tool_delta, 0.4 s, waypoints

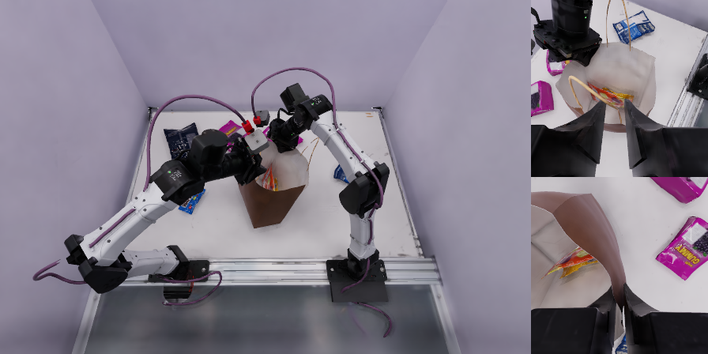R 54 740 530, -52 85 12, 18 -2 98, 7. L -11 617 385, 78 41 48, 50 5 -86, 26. Camera 969, 0 87 49, 100 -1 0

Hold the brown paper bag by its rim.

R501500501500500501493 L497502505499499500474
